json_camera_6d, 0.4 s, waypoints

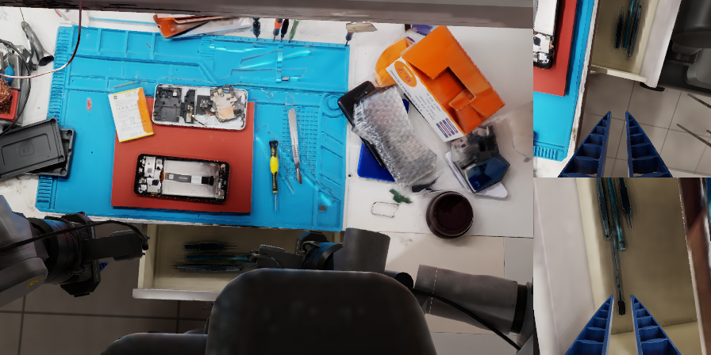R 51 160 1167, -31 8 95, 16 -98 14, 21. L -272 130 1046, 21 14 97, 18 97 -18, 18. Camera 1120, 0 -17 -99
{"right": {"position": [0.051, 0.160, 1.167], "rotation": [-0.937, -0.190, -0.292, 0.156, -0.978, 0.136], "gripper": 0.021}, "left": {"position": [-0.272, 0.130, 1.046], "rotation": [0.961, -0.214, -0.176, 0.183, 0.967, -0.176], "gripper": 0.018}}

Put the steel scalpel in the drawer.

{"right": {"position": [0.048, 0.109, 1.085], "rotation": [-0.744, -0.585, -0.324, 0.575, -0.807, 0.136], "gripper": 0.022}, "left": {"position": [-0.272, 0.130, 1.046], "rotation": [0.960, -0.214, -0.177, 0.184, 0.967, -0.175], "gripper": 0.018}}
